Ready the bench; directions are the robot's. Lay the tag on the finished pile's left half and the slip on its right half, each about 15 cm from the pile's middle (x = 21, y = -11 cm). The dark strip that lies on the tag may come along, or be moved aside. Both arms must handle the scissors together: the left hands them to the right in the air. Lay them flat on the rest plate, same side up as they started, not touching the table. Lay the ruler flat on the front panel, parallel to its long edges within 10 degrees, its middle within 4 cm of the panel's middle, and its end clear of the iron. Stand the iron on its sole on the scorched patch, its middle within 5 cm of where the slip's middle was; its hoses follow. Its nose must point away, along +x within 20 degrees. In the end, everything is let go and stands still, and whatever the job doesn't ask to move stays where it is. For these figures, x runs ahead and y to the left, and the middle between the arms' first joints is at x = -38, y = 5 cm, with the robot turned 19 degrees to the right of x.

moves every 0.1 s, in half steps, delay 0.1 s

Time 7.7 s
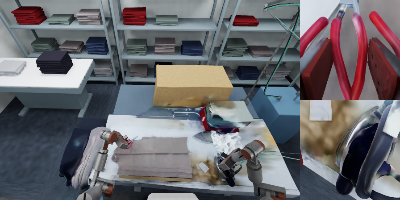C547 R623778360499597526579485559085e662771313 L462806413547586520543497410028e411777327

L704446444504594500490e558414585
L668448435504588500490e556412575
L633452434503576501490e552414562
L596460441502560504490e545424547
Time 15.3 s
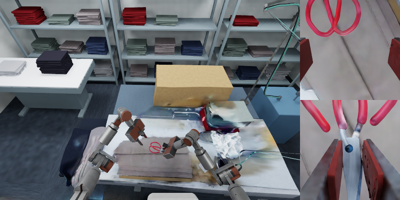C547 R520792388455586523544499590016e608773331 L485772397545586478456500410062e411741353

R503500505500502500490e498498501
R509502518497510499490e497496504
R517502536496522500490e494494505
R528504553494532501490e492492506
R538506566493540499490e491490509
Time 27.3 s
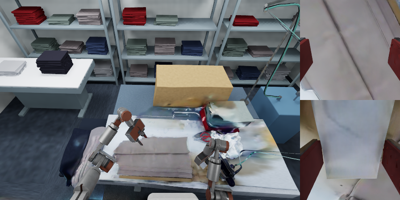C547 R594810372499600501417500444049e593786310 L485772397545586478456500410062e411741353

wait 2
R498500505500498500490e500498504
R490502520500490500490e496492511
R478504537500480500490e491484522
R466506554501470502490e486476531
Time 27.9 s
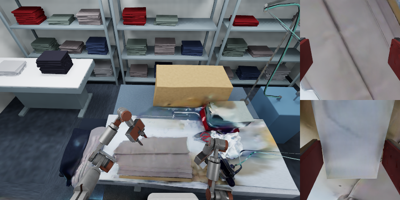C547 R593811375500600499422499438049e592784312 L485772397545586478456500410062e411741353

R454506566501462502490e483470539
R444506573501456502490e480462545
R437506577501450502490e477456549
R430504576501448502490e477450549
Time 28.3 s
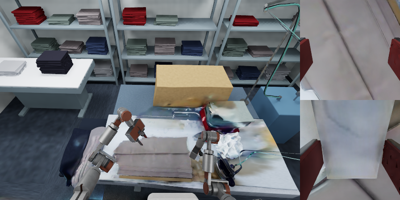C547 R581813391498600499447498415049e588777321 L485772397545586478456500410062e411741353

R424504574501446502490e475446550
R422506568503444501490e476444547
R422504559502446499490e476444543
R426504549502448499490e475442541
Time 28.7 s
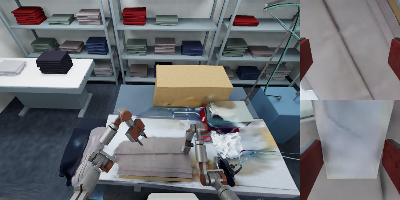C547 R565815405498600499487499401049e583765330 L485772397545586478456500410062e411741353

R431502542502452499490e476444534
R440504531501456497490e479448530
R449502524501462497490e483454524
R461502516502470499490e486462518
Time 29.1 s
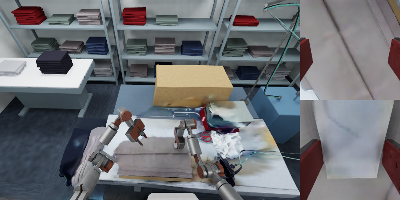C547 R552817413500600499522499402049e579755337 L485772397545586478456500410062e411741353

R472502511500478500490e490474511
R483502506499488498500e494480510
R493498503e497494504
hold
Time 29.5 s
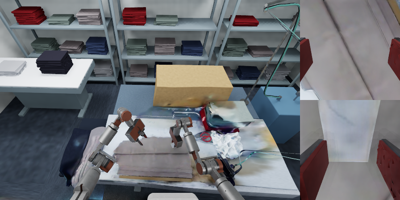C547 R547817414500600499532499405040e577750339 L485772397545586478456500410062e411741353

hold
hold
hold
R503500501501500502524
R503502501501500502524
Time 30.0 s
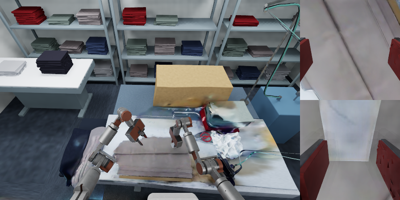C547 R547816415500600500532500405056e577750339 L485772397545586478456500410062e411741353

R503504501500500500507
R503504501
R504502503
R504502503
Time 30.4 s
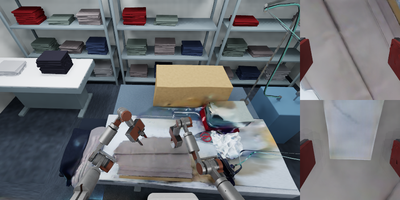C547 R547817415500600500532500405063e577750339 L485772397545586478456500410062e411741353

R505504502500502500500
R505504502
R503502501
R503502501
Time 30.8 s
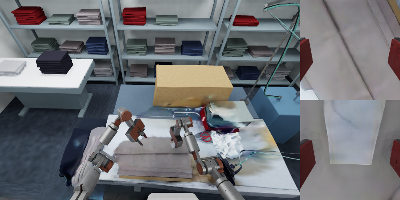C547 R548817415500600500532500405063e578750339 L485772397545586478456500410062e411741353

R504504503
R504504503500502500500
R503502501
R503502501
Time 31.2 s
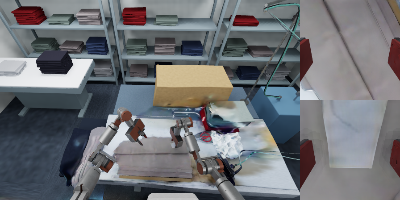C547 R549818416500600500532500405063e578750339 L485772397545586478456500410062e411741353

R504504503e512500506
R504504503e513502505
R505504502500502500500
R504502503
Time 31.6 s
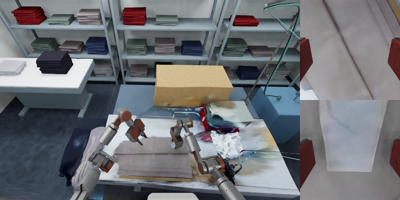C547 R549819415500600500531500405063e580751340 L485772397545586478456500410062e411741353

R504502503
R504502503
R504502500500502500500
R504502500
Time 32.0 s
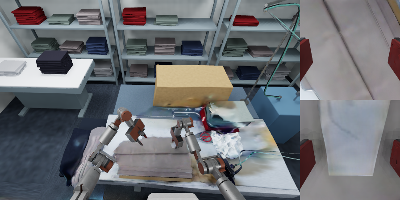C547 R550820416500600500530500405063e580751340 L485772397545586478456500410062e411741353

R503504501
hold
R501504502
R500506500
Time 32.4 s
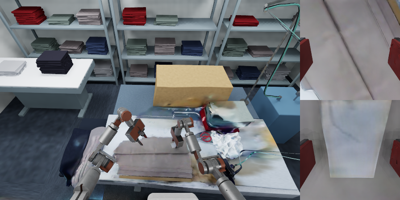C547 R550820416500600500530500405063e580751340 L485772397545586478456500410062e411741353

R500504500
R500504500
R500504500
R500506500
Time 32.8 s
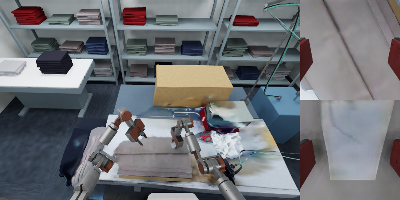C547 R550821416500600500530500405063e580751340 L485772397545586478456500410062e411741353

R500504500
R500504500
R500506500
R500504500
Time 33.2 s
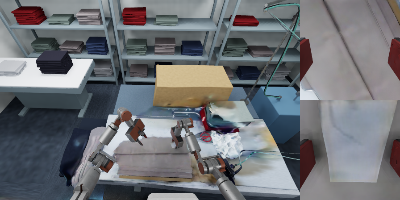C547 R550822417500600500530501405063e580751340 L485772397545586478456500410062e411741353

R501504502
R501504502
R500504500
R500500500
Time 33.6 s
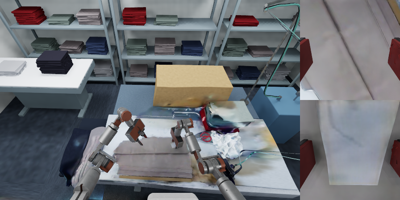C547 R550822417500600500530500405063e580751340 L485772397545586478456500410062e411741353

R500500500
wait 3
R500502500
R500502500500500500477
R500502500500500500477
R501500502500500500491
R500500500500500500490
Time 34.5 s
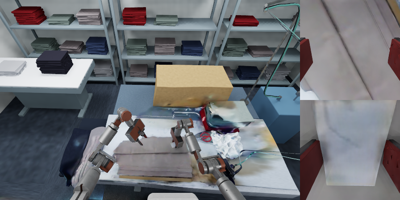C547 R550822417500600500530500405050e580751340 L485772397545586478456500410062e411741353

R500500500500500500490
R497492499
R495482498
R493488499
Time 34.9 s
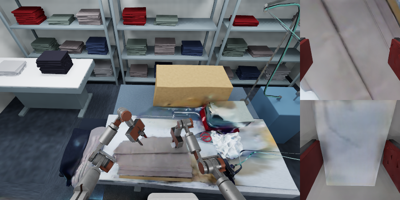C547 R550821416500600500530500405050e580751340 L485772397545586478456500410062e411741353

R493496499
R493498499
R495498498
R495498498
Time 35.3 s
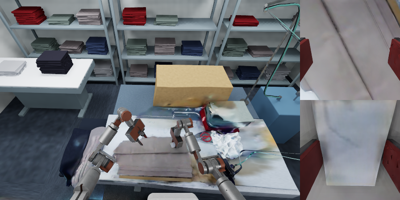C547 R549821416500600500530500405050e580751340 L485772397545586478456500410062e411741353

R495498498
R495498498
R495498498
R496498497
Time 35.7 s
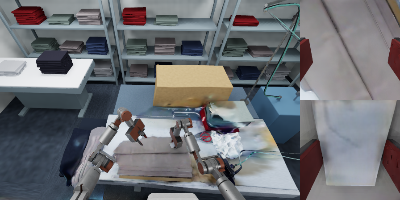C547 R548821415500600500530500405050e579750340 L485772397545586478456500410062e411741353

R497498499
R496500500
R495498498
R495498498
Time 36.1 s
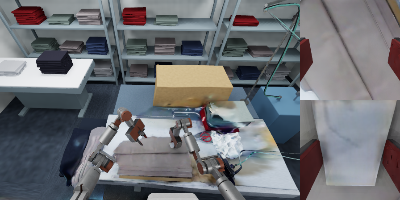C547 R547821415500600500530500405050e579750340 L485772397545586478456500410062e411741353

R496500500
R497498499
R497498499
hold
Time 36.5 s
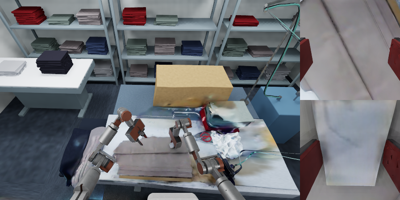C547 R546820415500600500530500405050e578750340 L485772397545586478456500410062e411741353

hold
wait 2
R491506495
R482512491500502500490
R488512493
